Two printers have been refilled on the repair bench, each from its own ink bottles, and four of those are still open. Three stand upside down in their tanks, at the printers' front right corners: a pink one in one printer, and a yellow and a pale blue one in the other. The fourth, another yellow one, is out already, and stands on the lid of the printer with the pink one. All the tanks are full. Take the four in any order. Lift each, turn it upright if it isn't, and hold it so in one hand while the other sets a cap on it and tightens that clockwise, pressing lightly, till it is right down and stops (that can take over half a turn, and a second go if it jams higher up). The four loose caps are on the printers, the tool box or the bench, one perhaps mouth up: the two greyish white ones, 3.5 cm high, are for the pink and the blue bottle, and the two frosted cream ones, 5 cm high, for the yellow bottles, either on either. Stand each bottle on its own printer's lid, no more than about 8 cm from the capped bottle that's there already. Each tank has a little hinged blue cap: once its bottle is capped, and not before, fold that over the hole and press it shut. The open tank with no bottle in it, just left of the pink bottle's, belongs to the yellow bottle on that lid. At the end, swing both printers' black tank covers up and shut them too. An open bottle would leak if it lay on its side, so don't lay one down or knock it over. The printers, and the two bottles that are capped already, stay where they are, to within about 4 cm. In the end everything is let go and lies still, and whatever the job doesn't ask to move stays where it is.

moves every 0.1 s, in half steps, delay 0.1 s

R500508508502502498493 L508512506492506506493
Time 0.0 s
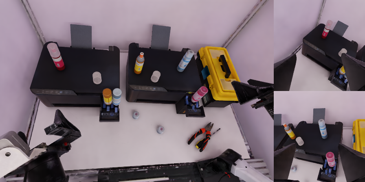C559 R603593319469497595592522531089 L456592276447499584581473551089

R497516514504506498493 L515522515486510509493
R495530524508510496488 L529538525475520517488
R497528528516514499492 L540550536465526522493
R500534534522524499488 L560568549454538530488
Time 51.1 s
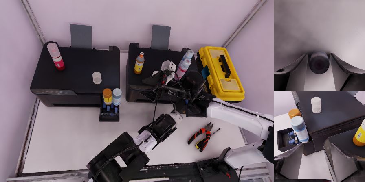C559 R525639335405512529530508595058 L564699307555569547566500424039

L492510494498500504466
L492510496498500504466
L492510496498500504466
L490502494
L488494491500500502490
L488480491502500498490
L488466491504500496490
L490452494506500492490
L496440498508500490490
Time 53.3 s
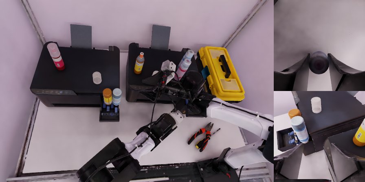C559 R525640335405512529530508595058 L563691307557565549565500424034

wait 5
R488494491504492502500 L499502486498502500490
R477488483506486506500 L497504472498506502490
R459490472509474510500 L500498452498510500490
R444494463511466513500 L509486440500514498490
R434504457515458517500 L516474431504518494490
R427508444519454519500 L520472425504520492490
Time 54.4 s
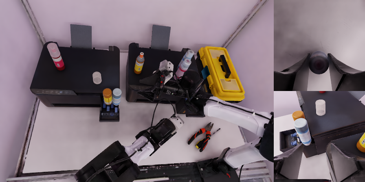C559 R521640334403509521522507597058 L563693299558567546562500421034

R431512448519460519500 L518484427504520494490
R436514459519468517500 L519490435502518494490
R451520474513480511500 L518494457502512494490
R463526484508488506500 L515494473500508496490
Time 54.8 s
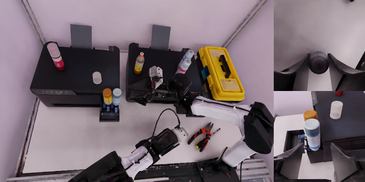C559 R512646329400504506506505600058 L565693288563567540553500415034

R477518487506494504500 L513490489500504494490
R485506487506494504500 L510486497
R489496487506494504500 L510486499
R489492487506496504500 L508488498
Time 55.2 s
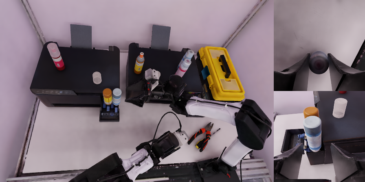C559 R510649329400504504504504600058 L565693285564567538551500414034

R489494487506496504500 L508488498
R489494487506496504500 L508488498
R491496490506496502500 L508488498
R494500494 L506490498
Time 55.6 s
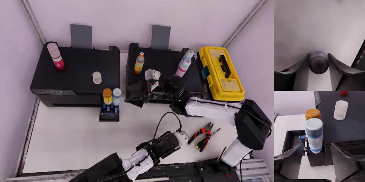C559 R509648328400502503503503600058 L566693286564566539551500414034

L504494498
hold
hold
hold
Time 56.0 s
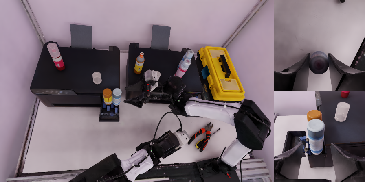C559 R508648327400502502502501600058 L566691286565565539551500414034

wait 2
R488498497500498502500
R474494497502496502500
R458496496502494504500
R450500493502492504500
R448506495500492502500
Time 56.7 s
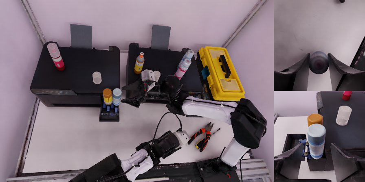C559 R504648327400500500500500600058 L567691285565565539551500414034

R448508495500492502500
R458506498
R468506498
R484510499498498500493
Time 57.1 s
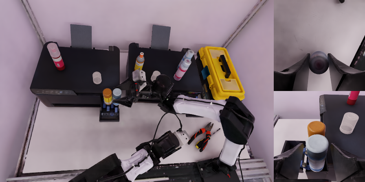C559 R496649326400499495495499600058 L567691285565565539551500414034

R494514502496500498493
R500512502496502498488
R502506502498502498492
R502504500498502498495
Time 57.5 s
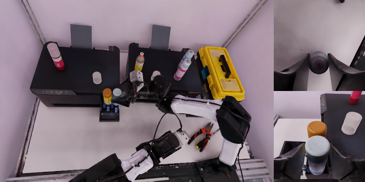C559 R494650326400499495495499600047 L567691285565565539551500414034

R502504502
hold
hold
R502504500498500498460
R502504500498500498460
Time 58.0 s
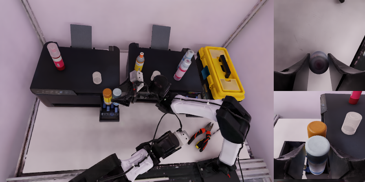C559 R494650326400499495495499600039 L567692285565565539551500414034

R502504500498500498466
R502504500498500500467
R502502500498500500467
R504498498498500502490
R508494498500500506490
R510484497502500508490
R510476497501500510490
R512462495503500512490
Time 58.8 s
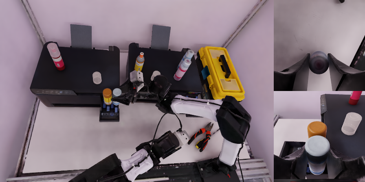C559 R494650326400499495495499600034 L567692285565565539551500414034

R514448495505500512490
R516428495507500516490
R518408493509500518490
R520392491513500521490
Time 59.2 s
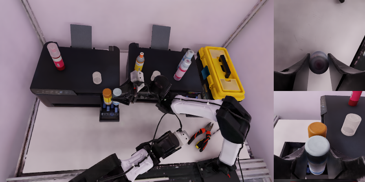C559 R495649326400498495495498600034 L567692285565565539551500414034

R521382489513500523490
R521390489513500523490
R518408491511500519490
R516430493507500514490
